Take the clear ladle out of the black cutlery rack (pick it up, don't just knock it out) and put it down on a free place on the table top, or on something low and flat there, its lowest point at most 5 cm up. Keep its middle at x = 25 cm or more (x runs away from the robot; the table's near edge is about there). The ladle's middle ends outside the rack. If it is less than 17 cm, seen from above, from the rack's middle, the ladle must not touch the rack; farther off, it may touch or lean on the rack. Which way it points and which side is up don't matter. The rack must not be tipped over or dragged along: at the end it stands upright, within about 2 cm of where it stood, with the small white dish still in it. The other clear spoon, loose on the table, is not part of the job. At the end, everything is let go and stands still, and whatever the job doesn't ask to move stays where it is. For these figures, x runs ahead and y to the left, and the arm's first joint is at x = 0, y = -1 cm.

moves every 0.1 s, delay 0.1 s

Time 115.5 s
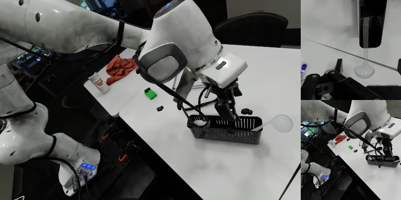C540 R531607322528595491544496590088e406495334

R527520499503505498500
R524517499502504498500
R521514499502504498500
R518512500502503498500
R516510500502503498500
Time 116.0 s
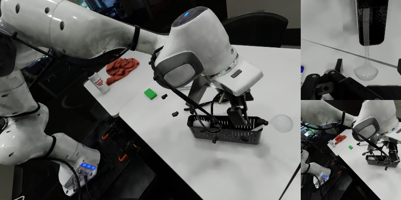C540 R537613321528595491547495588088e412501335

R515509500502503498500
R515508500502503498500
R514508501502503498500
R513507501502503499500
R511505501502502499500
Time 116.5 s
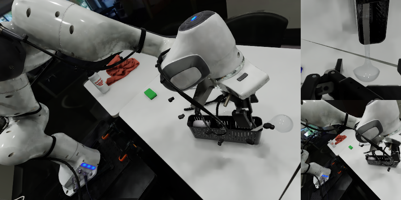C540 R540616320529595490548495588088e414504335

R509503502502502499500
R507502502502502499500
R505501502502502499500
R505501502502502499500
R504501502
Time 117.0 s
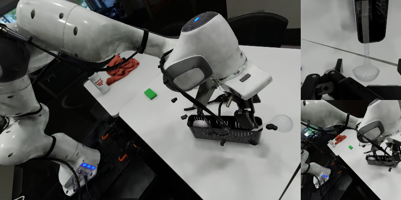C540 R541616320529595491549494587088e415505335

R503501501
R502501501
hold
hold
hold
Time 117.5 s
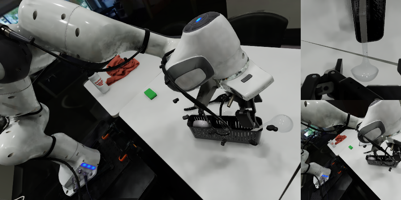C540 R542617321529595491550493587088e416506335

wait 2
R504513499501500500472
R508523499501500500472
R511530498500500500475
R510525497500499500485
R511522498500499500467
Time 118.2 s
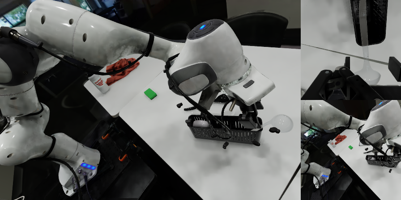C540 R543623320529595492550492586060e419509334

R510517499500499499471
R509514499500498499471
R508512499500498499479
R507511499499498500489
R506510499
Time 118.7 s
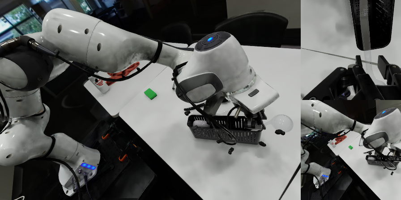C540 R546629320529595492551491586032e422514334

R506509499
R505510499
R505509499
R504506499
R503503500
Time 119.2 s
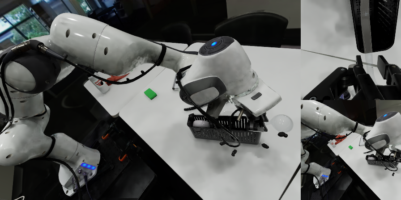C540 R547632320529595492551492586032e424517334

R502501500
hold
hold
hold
R501500500500499500468
R501500500500499500468
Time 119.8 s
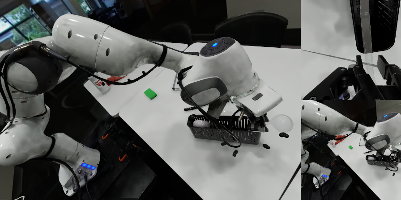C540 R547632320529595492551492586029e424518334

R500500500500499500471
R500500499500499500482
R500500499500499500488
R500500499500499500488
R500500499500499500488
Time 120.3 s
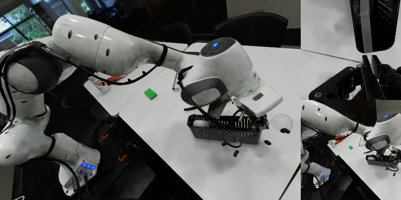C540 R547632320529595492550492586012e424518334

hold
hold
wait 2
R500494499
R500488499
R501471498
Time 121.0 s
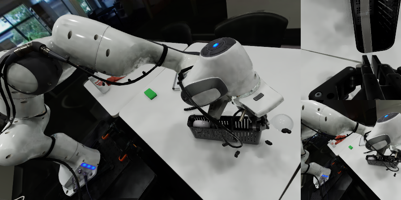C540 R548632320530595492549492587012e424517333

R502455498
R505436496
R505424493
R508419490500501504490
R511420487499501504490
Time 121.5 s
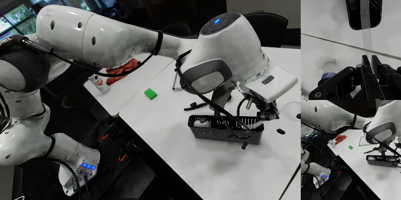C540 R553612318533594494549489587012e421513332

R506445489498500504490
R500470492498500504490
R495491495497500504490
R493501497497501504490
R493502498497501504490
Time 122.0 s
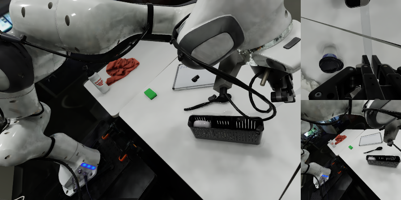C540 R557598316533594495549488587012e419510330

R493501498497501504490
R495499498497501503490
R497498499
R498498500
hold
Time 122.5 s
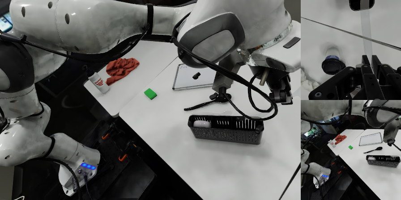C540 R555599315529595492548492587012e420510330

hold
hold
hold
hold
hold
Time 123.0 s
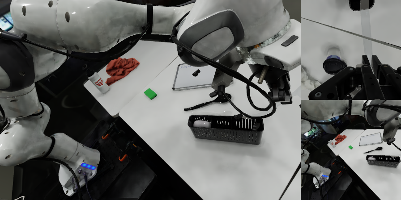C540 R555599316529595491550492586012e419509331

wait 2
R486502507501500501490
R473503514502500502490
R460504520503500504490
R462500519503500503490
R457498519503501504490
R453499519504501505490
R448501521505502507490
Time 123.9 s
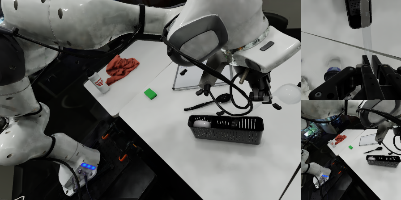C540 R544601322523597494551493586012e415504333

R455500517505501507490
R453500519505501507490
R452501521506502508490
R448502525507502509490
R456501523507501507490
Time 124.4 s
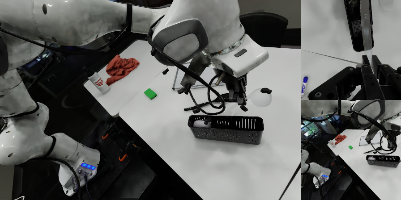C540 R530603328513599497554495584012e409498334

R455501525507501507490
R453502526508502508490
R449504529509502509490
R458502526509502507490
R457502526509502507490
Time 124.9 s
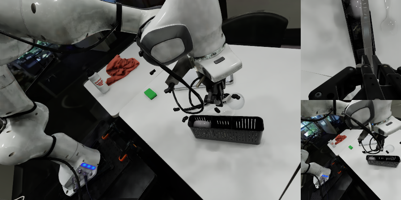C540 R516606335502600502555497583012e404493334

R455503527509503507490
R451504530509503508490
R459502527508503506490
R458503527508502506490
R456504527509503507490
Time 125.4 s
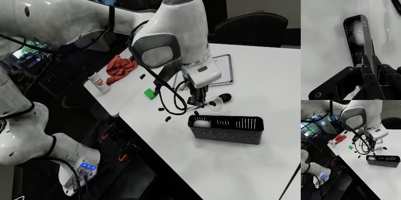C540 R503609341492599507557498582012e400490334

R452506529510503508490
R461504525508503507490
R460505526508503507490
R459506527508503507490
R455508529509503508490
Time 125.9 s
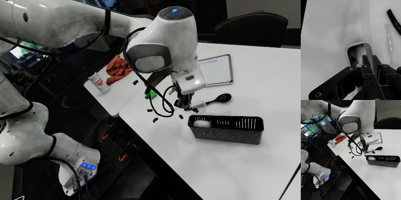C540 R489613348482597513559500581012e397488334

R462505525508503506490
R462507525508503506490
R461509526509503507490
R457511528509504508490
R465508524508503506490
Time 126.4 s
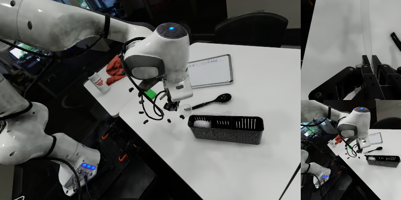C540 R476619355472594520561502579012e396488334

R466511523508503505490
R465514524508503505490
R462518526508503506490
R469515522507502505490
R472520521506501502490
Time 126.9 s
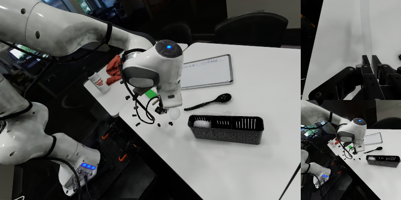C540 R463625362463589525564504577012e396488335

R474525520506501500490
R473532522506501499490
R480528518505500498490
R482533516504500497490
R485536515503500496490
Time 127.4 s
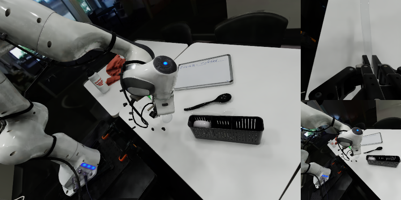C540 R453634367459587528563505577012e398490337

R485540515503501495490
R488535513503501495490
R493534510502501496490
R497530507502500496490
R501527506503500496490
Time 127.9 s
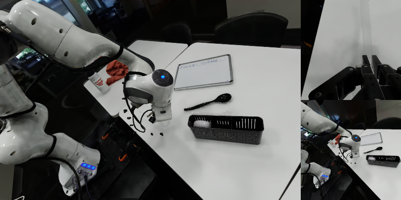C540 R447647370459587528564505577012e403494340

R502524506503501496490
R504521506503501496490
R506517506503501495490
R507515506503501495490
R507513506503501495490
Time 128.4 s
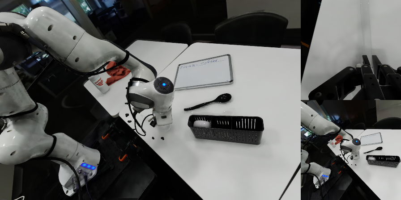C540 R445654370459587528564505577012e407497342

R507513506503501496490
R507513506503501496490
R507511506503501496490
R507508505503501496490
R508505505503501496490
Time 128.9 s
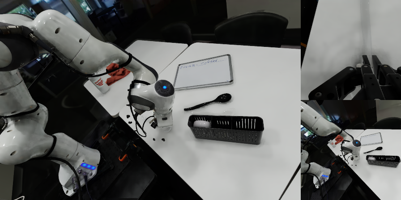C540 R445657371459587528563505577012e408499342

R508504505503501496490
R508503505503501496490
R507503504503501496490
R506503503502501497490
R504502501
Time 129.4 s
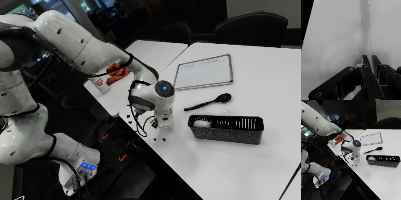C540 R446657372461587530564502577012e409500342

R502502500
R501502500
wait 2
R500502499
hold
R500502499
R500502499
R500502499
R500502499
R499502499500500499528
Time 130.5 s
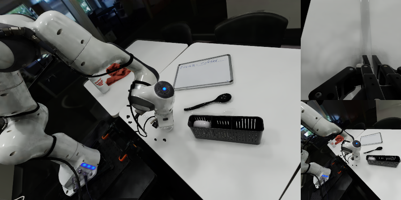C540 R447657372462587531564501577012e409500342

R499502499500500499528
R499502499500500499527
R497499500500499501518
R497496500500499501509
R499495501
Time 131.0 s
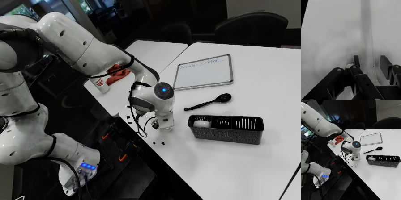C540 R447659372463588530564501577040e410500342

R499495501
R499495501
R499495500
R499495500
R498495500
R497496500
R498475498500500501531
R500454496500500501531
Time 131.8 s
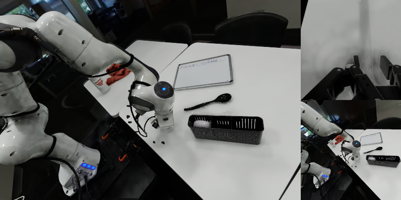C540 R447657373463588531564500577043e407498341

R502433494499500501540
R502420492498501500536
R499438493498502500527
R495463495498502500517
R492487495497502501507
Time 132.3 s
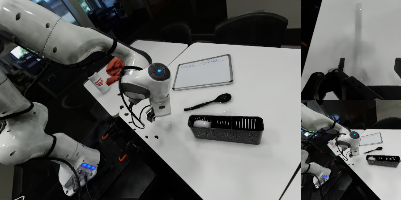C540 R450634372463587532563498578089e397489337

R493501495497502501500
R495506496496502501500
R498506496497502501500
R501504497497502500500
R503503498
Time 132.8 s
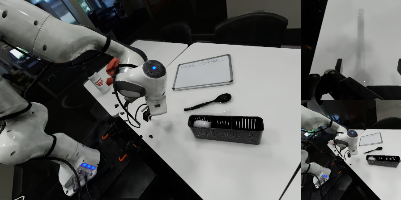C540 R447634371462587531564500577089e394487337

R503503499
R503503500
R503503500
R503502500
R502502500
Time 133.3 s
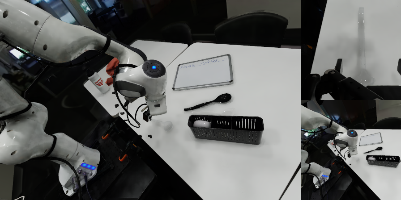C540 R448634371463588530564501577089e394487337

hold
hold
hold
hold
hold
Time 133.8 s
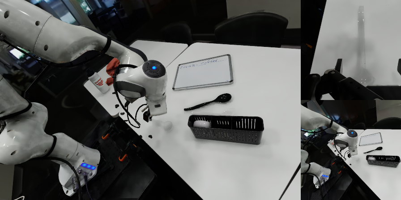C540 R448635371463588530564501577089e394487337

hold
hold
hold
hold
hold
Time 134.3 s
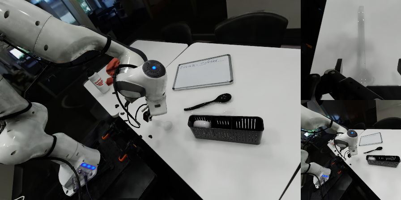C540 R448635371463588530564501577089e394487337

hold
hold
hold
hold
hold
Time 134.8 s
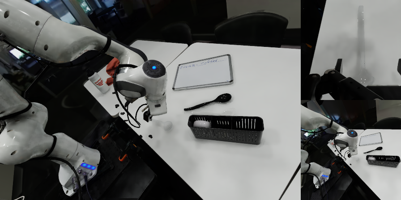C540 R448634371463588530564501577089e394487337

done
